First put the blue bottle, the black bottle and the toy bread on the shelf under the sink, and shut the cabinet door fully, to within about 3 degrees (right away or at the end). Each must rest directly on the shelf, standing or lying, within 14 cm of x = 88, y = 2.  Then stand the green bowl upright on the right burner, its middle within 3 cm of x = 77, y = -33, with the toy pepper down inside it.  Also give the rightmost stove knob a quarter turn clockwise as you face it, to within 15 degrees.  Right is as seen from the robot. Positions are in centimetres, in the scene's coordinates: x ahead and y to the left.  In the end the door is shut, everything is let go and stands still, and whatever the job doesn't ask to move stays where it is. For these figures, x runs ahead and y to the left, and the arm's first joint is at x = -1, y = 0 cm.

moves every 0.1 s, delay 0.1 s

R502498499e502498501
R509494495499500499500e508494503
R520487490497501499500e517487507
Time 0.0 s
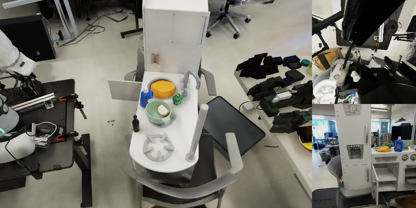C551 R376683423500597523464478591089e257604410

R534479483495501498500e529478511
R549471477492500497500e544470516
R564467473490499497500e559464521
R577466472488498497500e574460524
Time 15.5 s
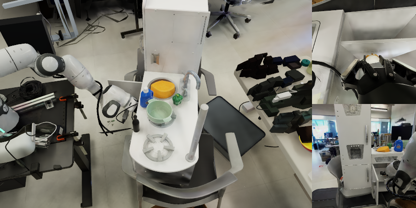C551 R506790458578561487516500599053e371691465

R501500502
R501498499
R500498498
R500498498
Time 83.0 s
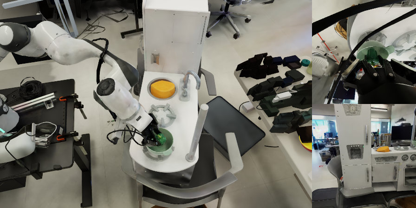C551 R509709374550587494510501600047e378637441

R502501497501501497490
R502501497501501497490
R502501497501501497490
R501501498500500497490
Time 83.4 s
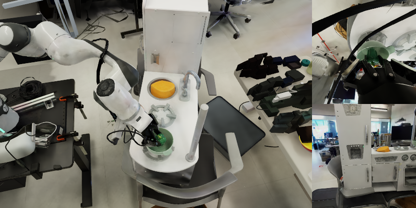C551 R509709374550586495510500600047e378637441

hold
hold
hold
R499498501
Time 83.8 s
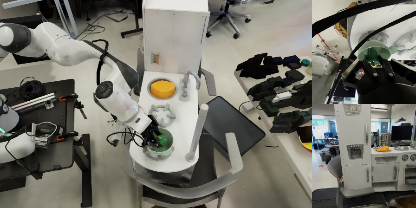C551 R509710373552585494510501600047e378637441

R499498501
R499498501
R499498501501500500516
R499498501501500500516
R499498501501500500516
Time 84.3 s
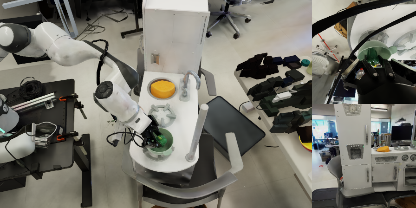C551 R509710373552585494510501600050e378637441

R499498501501500500510
R494486502
R490473503
R478466506498500501500
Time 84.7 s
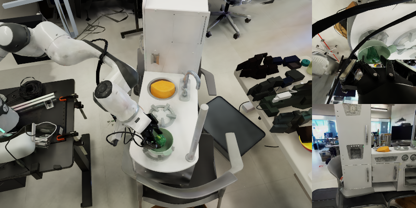C551 R509708373553585495510500599063e377635441

R467463508496500502500
R455477513494500504500
R448491516493500504500
R447502516492501504500
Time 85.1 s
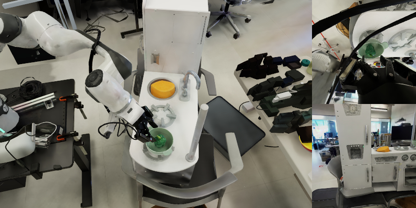C551 R503699375554584492510503599063e372628447

R446507514490501504500
R446508513489501504500
R448505511489501504500
R450507511488500503473
